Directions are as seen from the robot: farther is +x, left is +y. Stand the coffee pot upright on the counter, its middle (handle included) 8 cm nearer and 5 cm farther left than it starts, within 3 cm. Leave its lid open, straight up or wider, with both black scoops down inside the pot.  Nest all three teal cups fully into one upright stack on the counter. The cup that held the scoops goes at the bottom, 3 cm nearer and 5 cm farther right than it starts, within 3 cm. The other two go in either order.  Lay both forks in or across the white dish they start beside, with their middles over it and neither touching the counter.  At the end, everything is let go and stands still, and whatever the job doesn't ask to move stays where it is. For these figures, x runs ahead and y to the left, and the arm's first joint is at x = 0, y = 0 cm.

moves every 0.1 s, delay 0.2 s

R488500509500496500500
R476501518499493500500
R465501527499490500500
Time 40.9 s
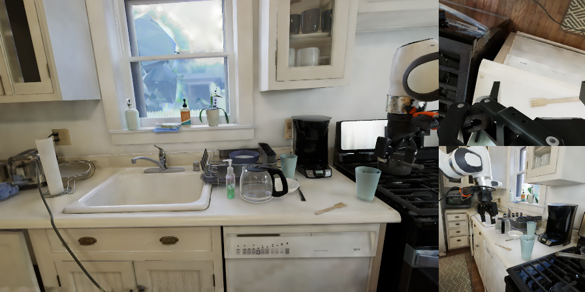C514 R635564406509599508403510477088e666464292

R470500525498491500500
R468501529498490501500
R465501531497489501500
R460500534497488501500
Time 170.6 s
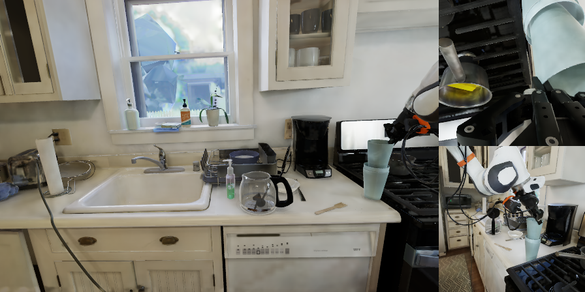C514 R671559460503582557403489521004e665457321

R495524500
R495523499
R495520498
R496517498
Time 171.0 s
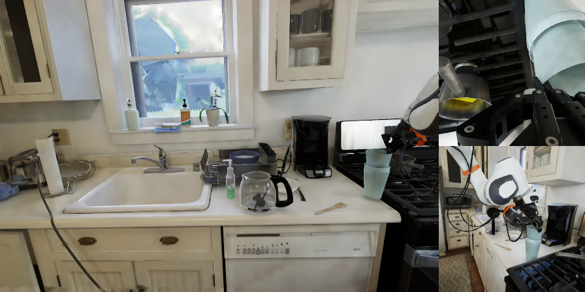C514 R671568461504583556403489522004e663457330

R496514497
R496512497
R495512497
R495512497
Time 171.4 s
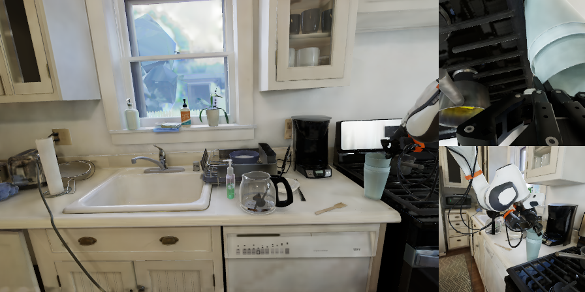C514 R671573461504583556403489522004e662458335

R495512496
R495509496
R495506496
R496503496
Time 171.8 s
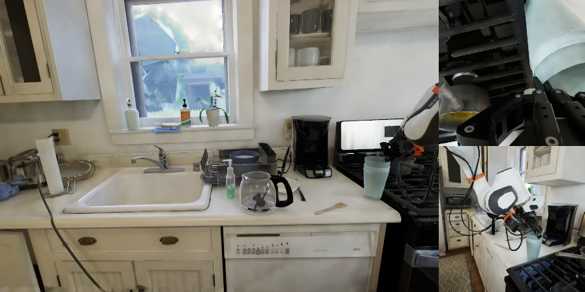C514 R671576461504583556403489522004e662458337

R496503496
R496503495
R495503495
R496503495
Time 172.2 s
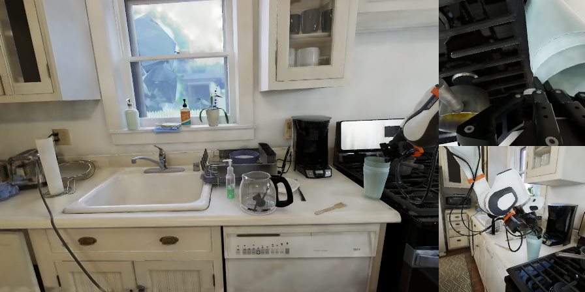C514 R671577461504582557403489522004e662458338

R496503495
R496503496
R496503496
R497503496
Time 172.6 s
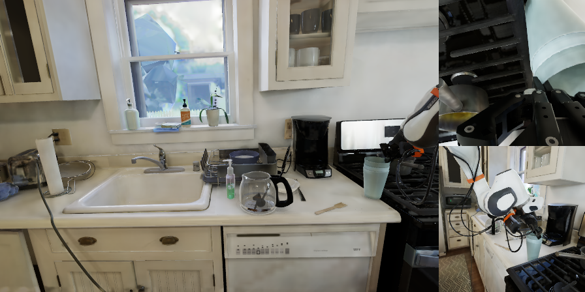C514 R671577461503582557403489521004e662458338

R497502496
R498502496
R498502496
R499502496
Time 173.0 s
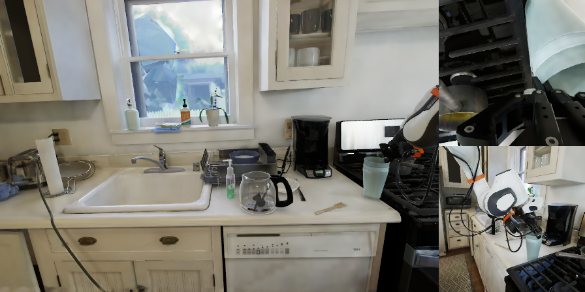C514 R671577461503582557403489521004e662458338

R499502497
R499502498
R500502498
R500502499
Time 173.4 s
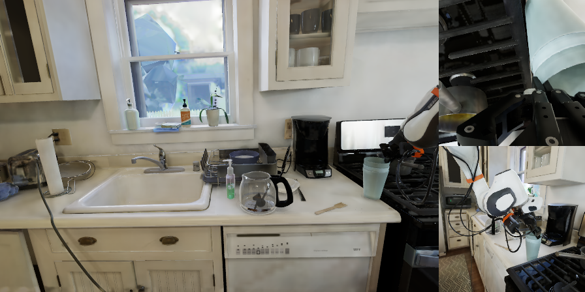C514 R670577460503582557403488521004e662458338

R500502499
R501502499
R501502499
R501502499
R501502499
R501502499
R501502499
R501502499
R501502499499500499524
R501502499499500499524
R501501500499500500522
R505495506501500500513
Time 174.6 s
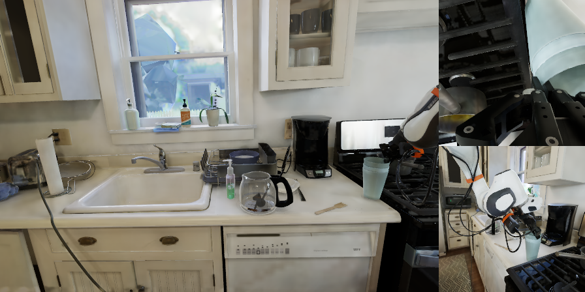C514 R669578459502583556403489521011e662458338

R506492509
R504491509
R502492508
R501494506
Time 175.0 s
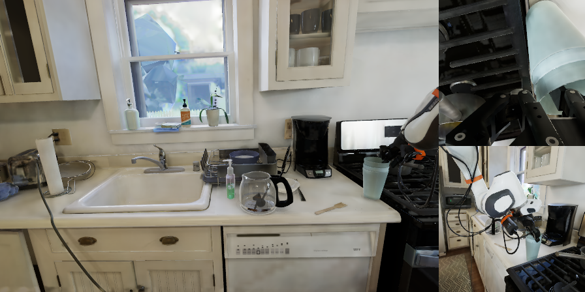C514 R670579458502583555403489521029e662458338

R500497503
hold
hold
hold
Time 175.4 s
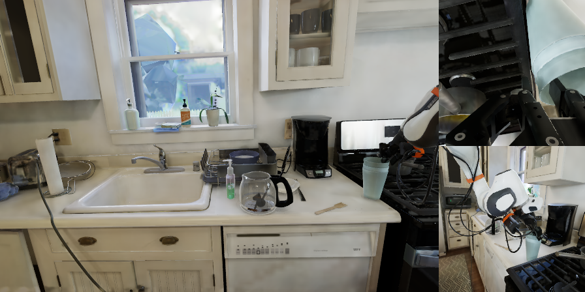C514 R670577460502582557403489520029e662458338

R500480499
R500459499
R486451502497500500500
R473451503494500500500
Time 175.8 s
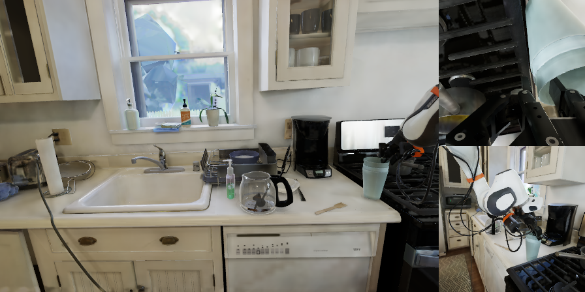C514 R670576460502583556403489520029e662458336

R461467503491500500500
R455484505489500500500
R455497507488501499500
R467504508491502500500
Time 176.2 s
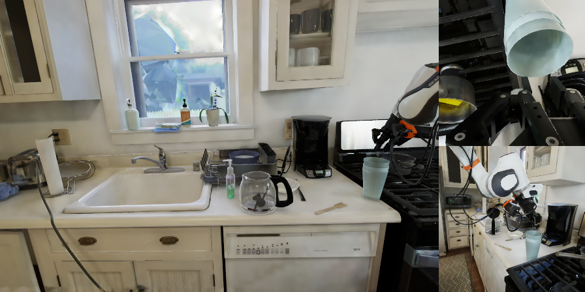C514 R661563462500587550402489518029e663457328

R466507511491502500500
R464510513490502500500
R458511515488502500500
R465510515490502499500
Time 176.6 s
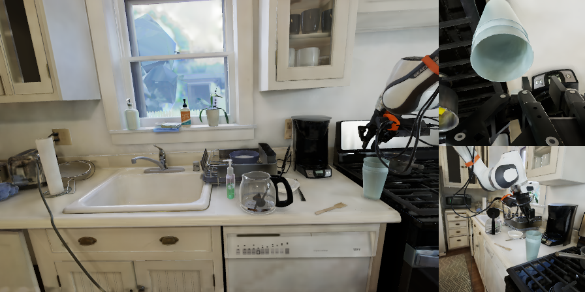C514 R649562462499591541402491518029e660457329

R465513516490502499500
R464517516489502499500
R460520516488502499500
R468518516490502499500
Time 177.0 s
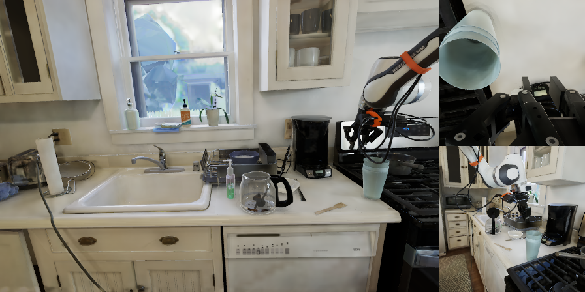C514 R637563464498595531402492517029e656458336

R468523517490502499500
R468528516489503499500
R465532516488502499500
R471529516490502499500
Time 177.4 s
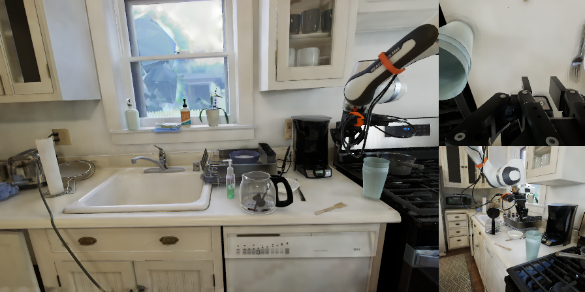C514 R626566466497598521402494516029e651459344

R471531517490502499512
R471534516490501499512
R468537516488501499509
R474532515491501498500
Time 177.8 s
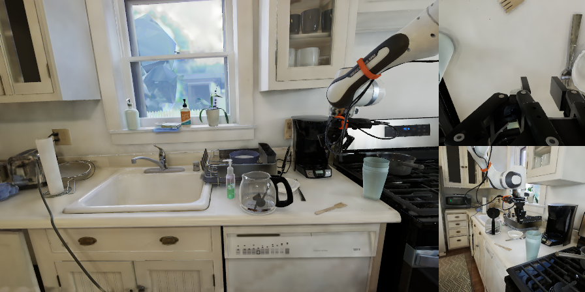C514 R616573468497599510402495517035e645463353

R473534516490501498500
R471536516489501499500
R468538516488501499500
R475533516491501499500
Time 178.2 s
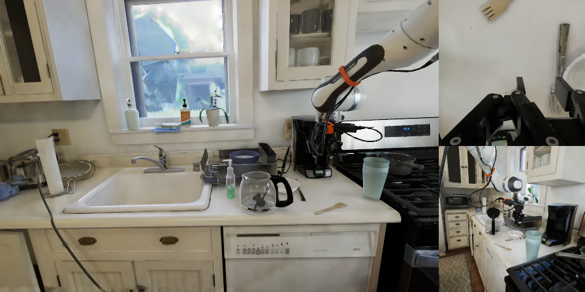C514 R607580469497600500401497516040e639468362

R475536517491501499500
R476536516490501499500
R475536516489501499500
R481531515492502499500
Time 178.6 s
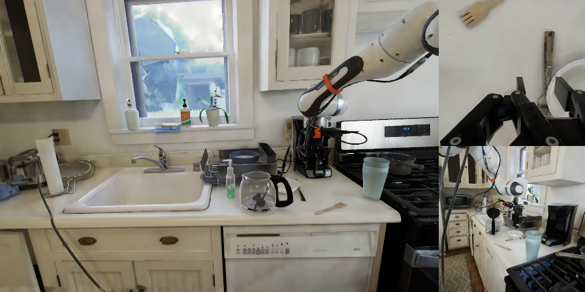C514 R598586471496599490401498514040e633475371

R488532515494502499500
R495532513496503499500
R499530510497503499500
R501528509498503499500
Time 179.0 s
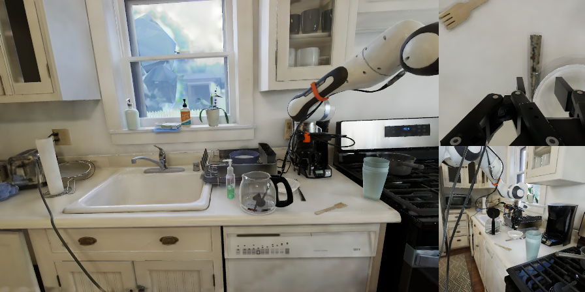C514 R591593473497598482401499513040e629483378

R502525507498504500500
R502523507498504500500
R502522507498504500500
R502522507499503500500
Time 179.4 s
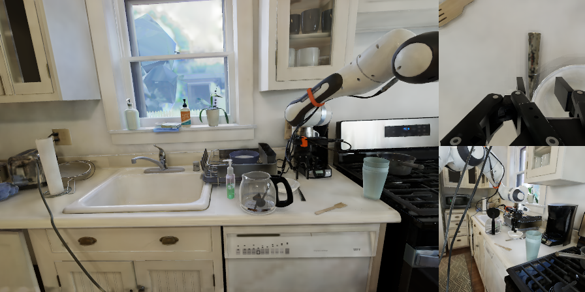C514 R589597474497598481401500512040e628487381

R502523507499503500500
R503520506499503499500
R503518507499503500500
R504515507499503500500
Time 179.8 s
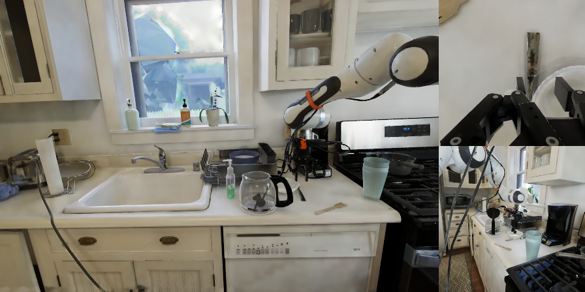C514 R589600474497598480401500512040e627488382

R504514506500503500500
R505513506500503500500
R505513505499503500500
R505512505500503499500
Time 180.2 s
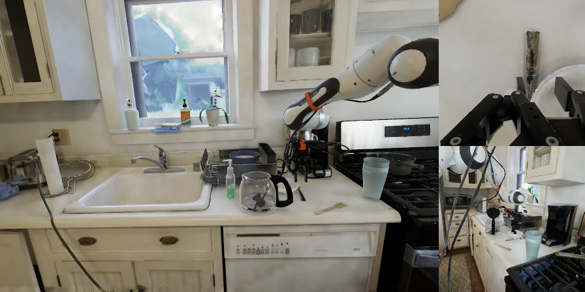C514 R588601474497598480401500512040e627489383

R503509505
R501505504
R499501503
R499499502
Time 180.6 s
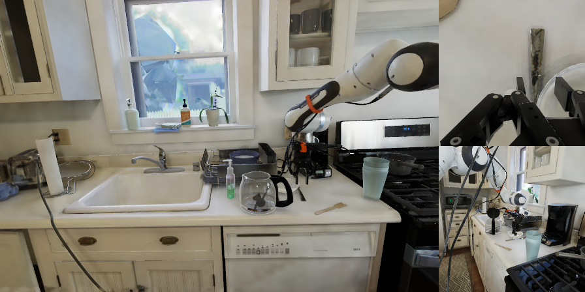C514 R590604475496598478401500514040e628491384

hold
R502499501
R502500500
R502500499
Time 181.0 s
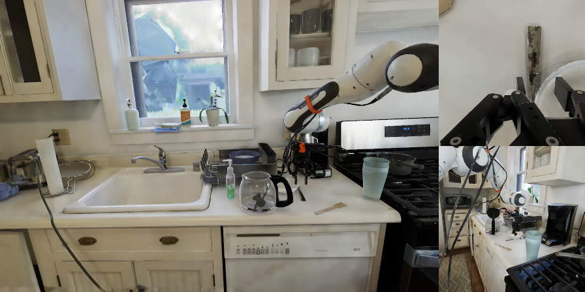C514 R589604476496598479401500515040e628491385

hold
R501500498
R500500498
R500500498
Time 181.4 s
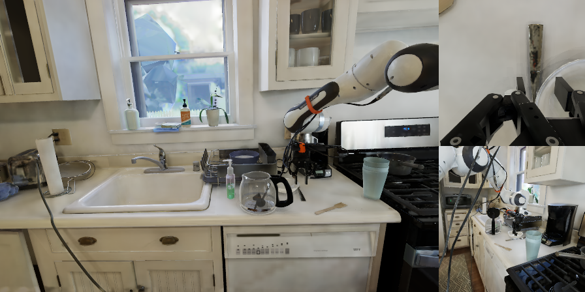C514 R589604476497598479401500515040e628491385

R500500498
R499500484499500505490
R497500471499499511490
R497498471499499511493
R497497467498499513500
R498497467498499514500
R498497472498499512500
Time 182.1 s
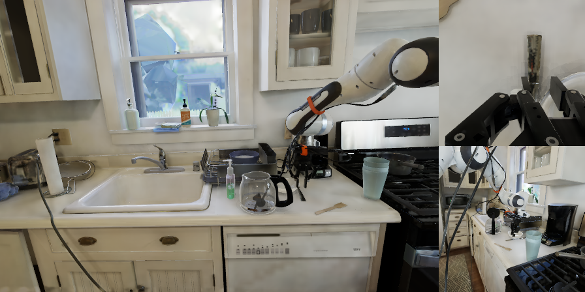C514 R588606471493598479401496515030e629488383

R499502481499499509500
R498506489500499506500
R496506494500499505500
R496507497499500505500
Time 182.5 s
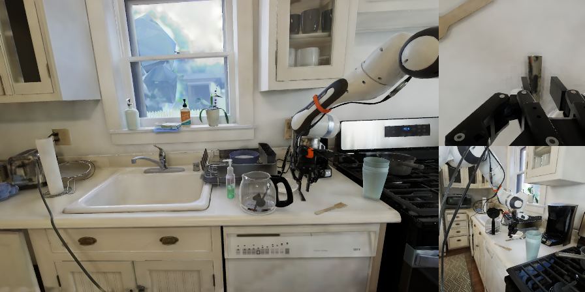C514 R588608465486597478402489515030e631485381

R496507500499500505500
R496508502499500504500
R496510503500500504500
R496511504500499504500
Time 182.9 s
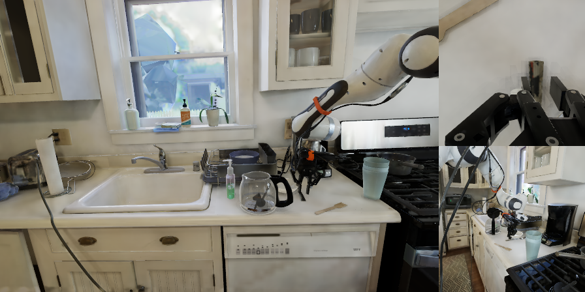C514 R588610464485596478402488515030e631485381

R496511505499499504500
R497509505499499504500
R497506505499500504500
R496503506500500504500
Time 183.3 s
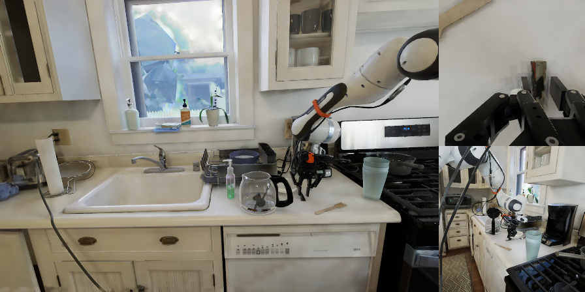C514 R588613464485597478402488514030e631486381

R495502506500500505500
R495501506499500505500
R495501505499500504500
R497501505499500503500
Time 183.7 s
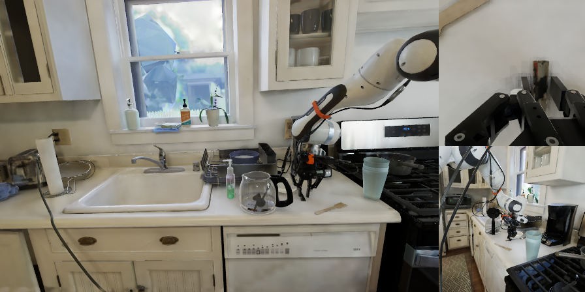C514 R588613464485596479402488514030e631486382

R498501503
R498501501
hold
hold
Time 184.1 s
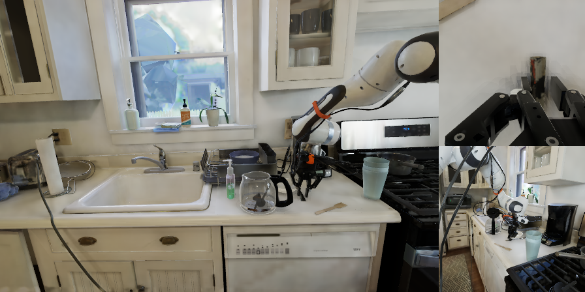C514 R587614466482596479402485515030e631487383

R500498498
R501498498
R501498498
R501499498
R501499498
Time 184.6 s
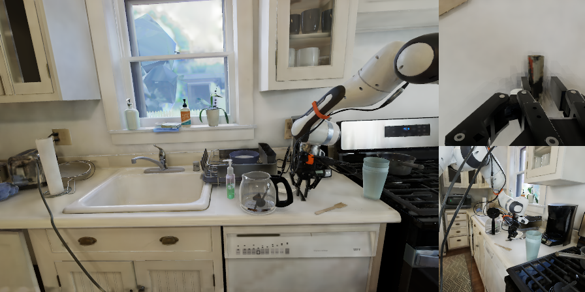C514 R587614466481596478402484515030e631488383

R501499499
hold
hold
hold
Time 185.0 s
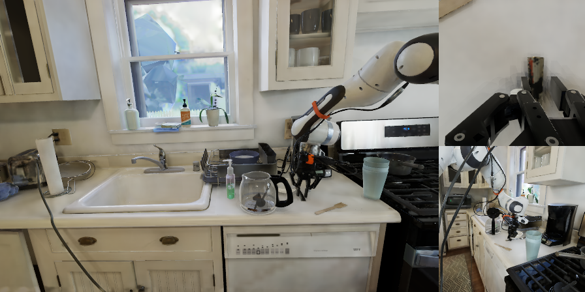C514 R587614465481596478402484514030e631488383

R501499500500500500470
R501499500500500500470
R501499500500500500473
R501500499500500500482
R501501499500500500492
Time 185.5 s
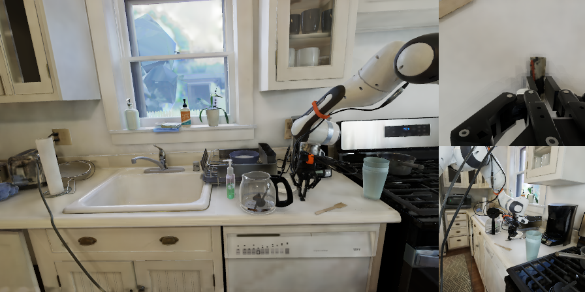C514 R587614466481596478402484515013e631488383

R501502498
R501502498
R501502498
hold
hold
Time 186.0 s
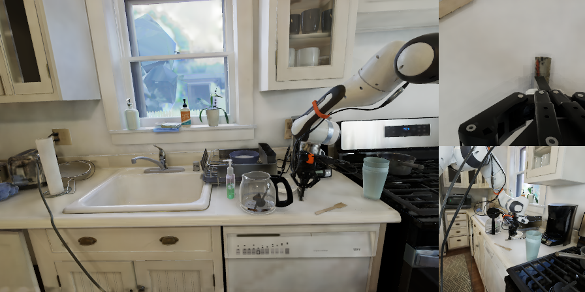C514 R587614466481596478402484515000e631487383

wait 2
R507499498
R514498497
R521497497
R524494496
R518481497
R510468498
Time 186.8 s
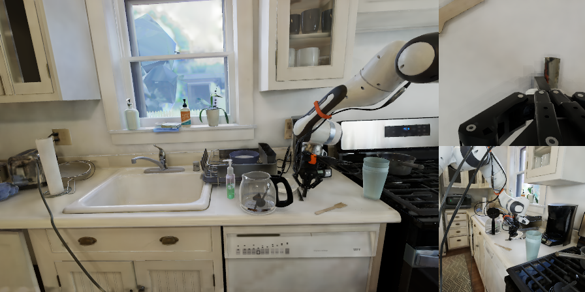C514 R590614465482596477402485515000e632487383

R503457498
R501451496
R501462495
R503476495
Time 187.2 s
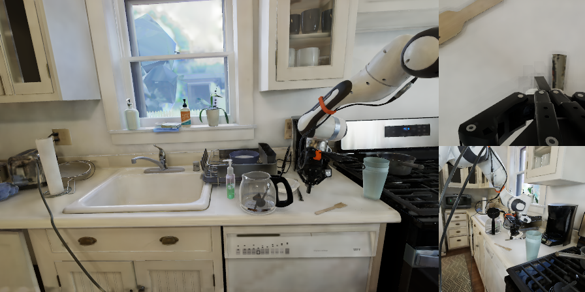C514 R594608465481596477402484515000e634484381

R503488496
R503495496
R503496497
R503495498
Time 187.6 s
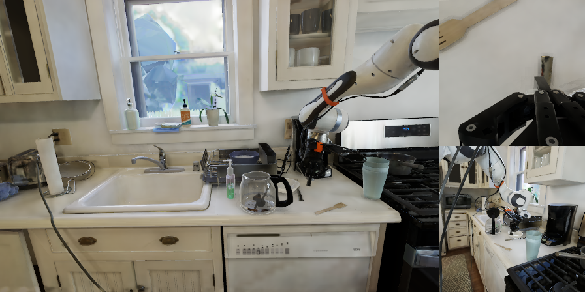C514 R593602465480595478403483514000e636481378

R502494499
R502495499
R502496499
R501498499
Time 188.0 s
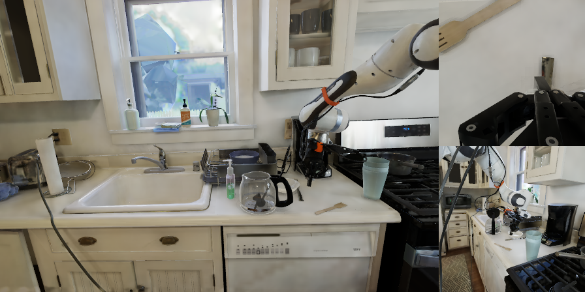C514 R594601465480595477402483514000e636480378

hold
hold
hold
hold
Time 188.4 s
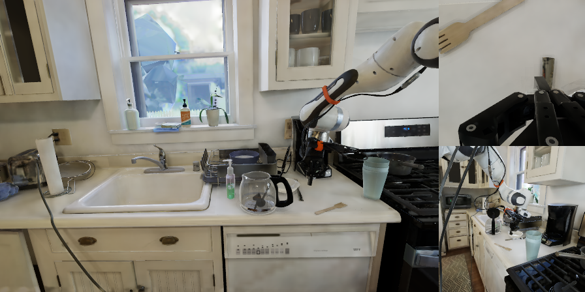C514 R594600464481596478402484515000e636480377

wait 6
R501497516504501498500
R501492531508502495500
R501490540510503494500
R499492550512504494500
R498497555513504493500
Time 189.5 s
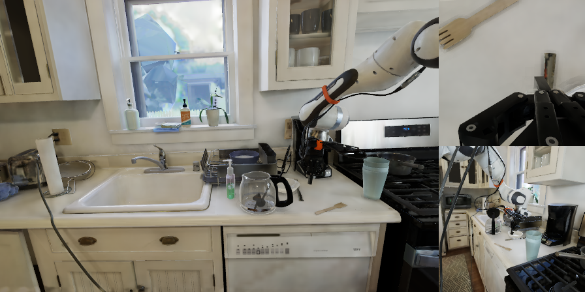C514 R595599467484597480402487515000e635480377

R498502555512504493500
R497511556512504493521
R497517556512504493521
R497520555512504493518
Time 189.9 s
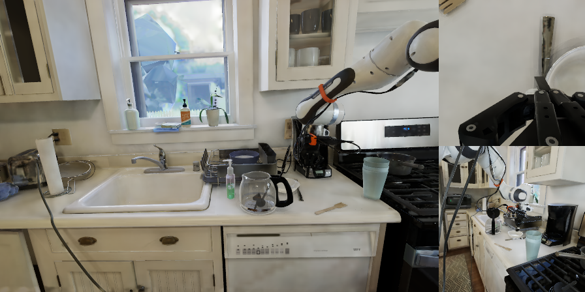C514 R596595479491599491402492518002e633482378

R496518543509503495509
R496518538508502496520
R496516535508502497519
R497515533508501497516
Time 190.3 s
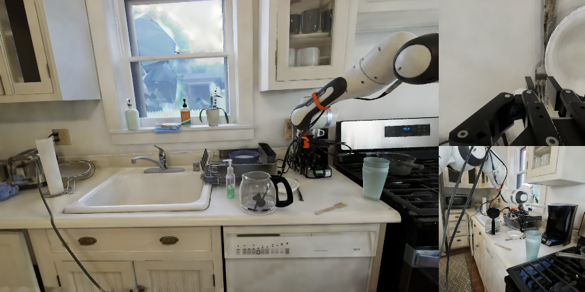C514 R596598490497600500402497521023e630487382

R497514530507501498507
R497513526506501498500
R497512524505501498500
R497512522505501498500
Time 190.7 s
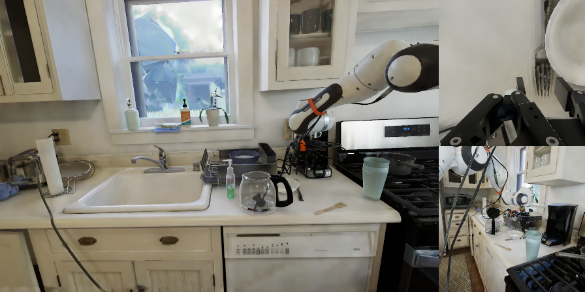C514 R596600496500600506403499523040e628491385

R497511522505500498500
R497512521505500499500
R497511519504500499500
R497509516504500499500
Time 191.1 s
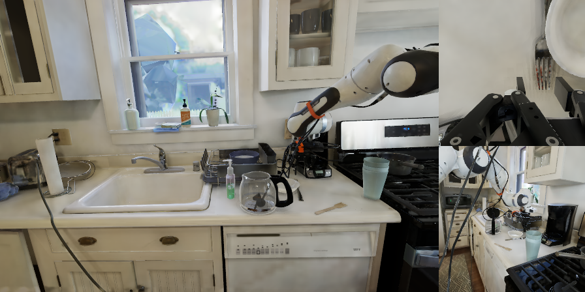C514 R597602499502600508403500524040e627494386

R497508514503500500500
R496507512
R496507511
R497507511
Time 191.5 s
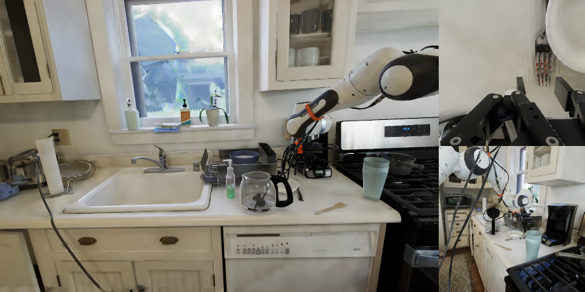C514 R597603501503600509403501525040e626495387

R497507509
R498505506
R499503504
hold
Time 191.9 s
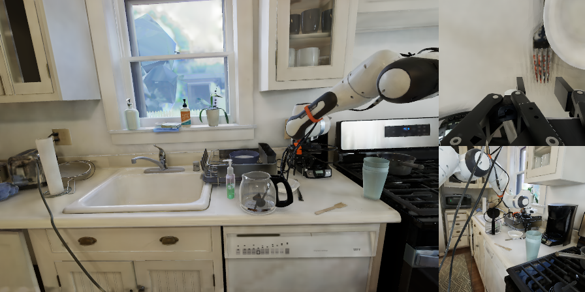C514 R596604503503599511403500524040e626497388

hold
R500498499
R500498498
R500499498
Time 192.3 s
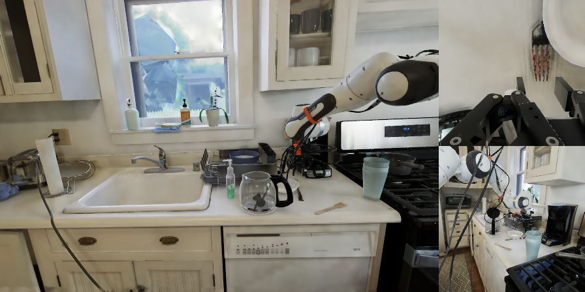C514 R596605504503599512403500524040e626498388

R500499498
R500499498
R500499498
R500499498
R500499498
R496507498497499501493
R494514498494498501493
R492519498493497501495
R492517500494496501500
R494517502495497501500
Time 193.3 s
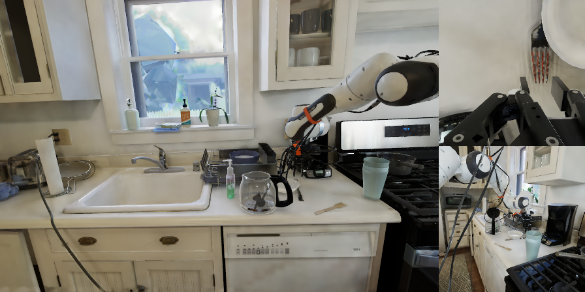C514 R595606504503599510403500524033e625499389

R496515502496497501500
R496514501497498501500
R496513501497498501500
R496512500497498501500
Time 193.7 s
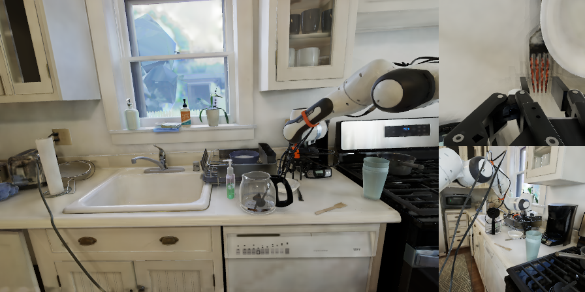C514 R594610504503600507403501523033e625503391

R497512501498498501500
R497512501498498501500
R498509501498498501500
R497507501498498501500
